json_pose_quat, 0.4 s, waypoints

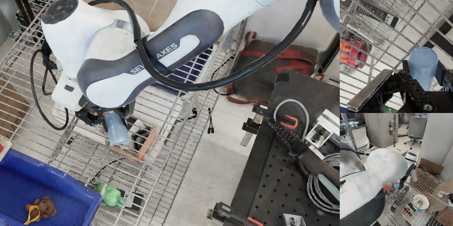R 661 65 42, -20 7 -98, -74 -66 11, 42. Camera 371 351 848, 20 -41 -89, -90 -45 0
{"arm": {"position": [0.661, 0.065, 0.042], "rotation": [0.012, 0.905, -0.412, -0.107], "gripper": 0.042}}

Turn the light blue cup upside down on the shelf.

{"arm": {"position": [0.642, 0.052, 0.074], "rotation": [0.150, 0.896, -0.390, 0.148], "gripper": 0.002}}
